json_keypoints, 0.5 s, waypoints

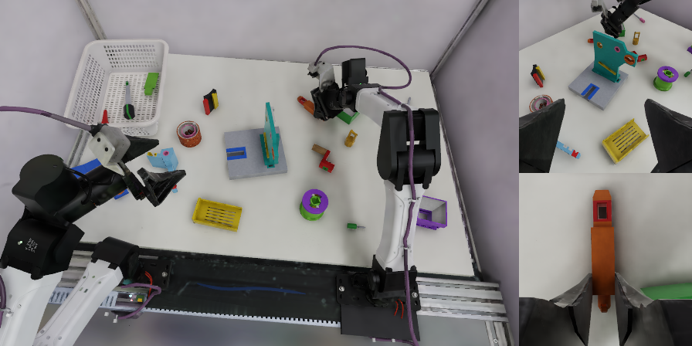R 535 -167 22, 49 48 -73, 71 -71 1, 22. L 173 181 298, 72 -69 -8, -69 -73 0, 85. Camera -122 -14 829, 46 2 -89, 7 -100 1
{"right": {"points": [475.8, -224.4, 109.4, 519.8, -151.9, 21.9, 549.4, -181.4, 22.4]}, "left": {"points": [85.9, 263.2, 307.3, 136.5, 142.6, 298.4, 209.0, 219.1, 298.0]}}

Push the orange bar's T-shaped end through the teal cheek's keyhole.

{"right": {"points": [474.5, -225.0, 151.8, 525.3, -159.4, 64.5, 539.6, -173.4, 64.6]}, "left": {"points": [85.9, 263.2, 307.3, 136.4, 142.6, 298.3, 209.0, 219.1, 298.0]}}
